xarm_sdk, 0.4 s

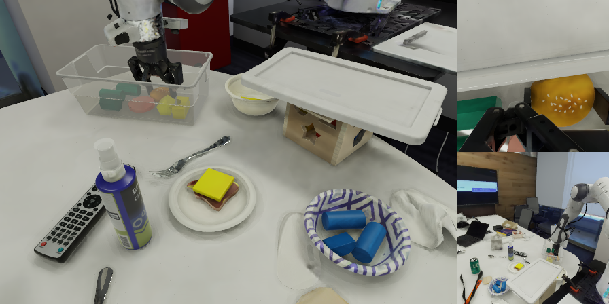R 502 -231 13, -12 -7 -99, -48 88 0, 67. Camera 844 420 405, -51 -57 -65, -74 67 0
arm.set_servo_cartesian([502.2, -230.9, 12.6, -179.9, -7.9, -151.4])
arm.set_gripper_position(652)

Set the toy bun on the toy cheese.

arm.set_servo_cartesian([501.9, -230.8, 18.5, -180.0, -7.8, -151.3])
arm.set_gripper_position(260)
